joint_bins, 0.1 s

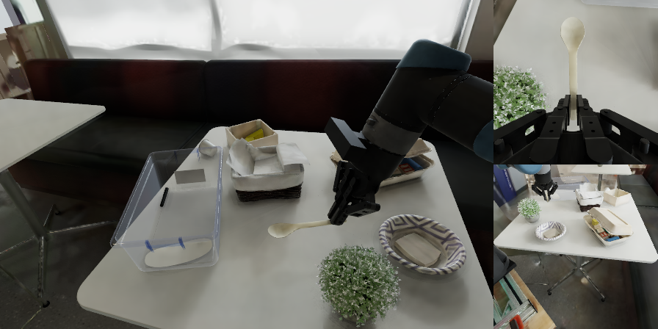R joints -201 -96 142 -147 -70 -64, 424 71 127, 28 26 -93, 70 -71 2, 8. Camera 265 469 517, 57 -61 -55, -76 -64 -8

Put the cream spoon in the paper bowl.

112 122 128 145 123 97 0
